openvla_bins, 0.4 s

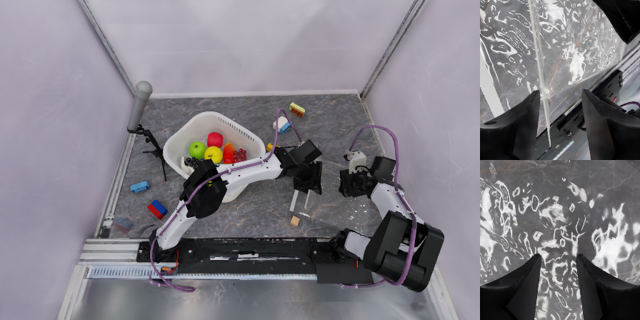R 412 107 881, -9 -7 99, 98 -21 7, 37. L 266 108 817, 64 35 69, 74 -2 -67, 41. Camera 853, -3 -50 -87

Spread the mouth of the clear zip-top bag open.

128 128 128 129 128 128 109 129 113 143 124 137 123 61
